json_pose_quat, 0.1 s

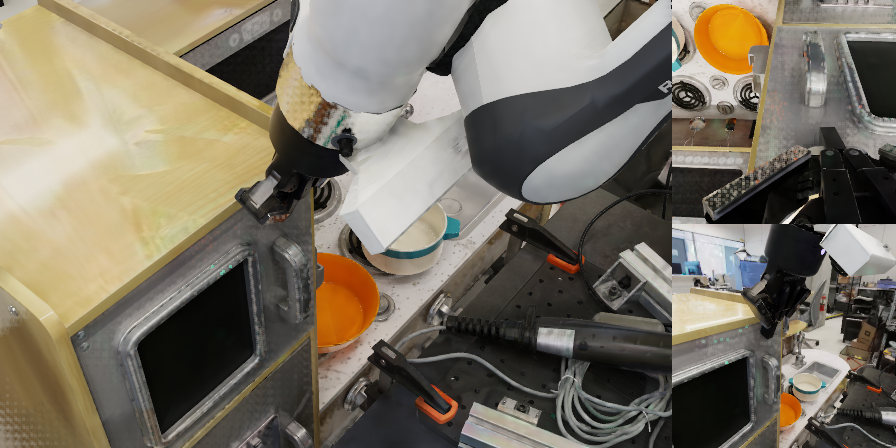R 424 208 484, 40 -2 -91, -6 100 -5, 1. Camera 34 556 991, 48 -51 -71, -73 -68 0
{"arm": {"position": [0.424, 0.208, 0.484], "rotation": [0.206, -0.033, 0.978, -0.016], "gripper": 0.001}}

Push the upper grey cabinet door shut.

{"arm": {"position": [0.436, 0.220, 0.481], "rotation": [0.211, -0.028, 0.977, -0.006]}}
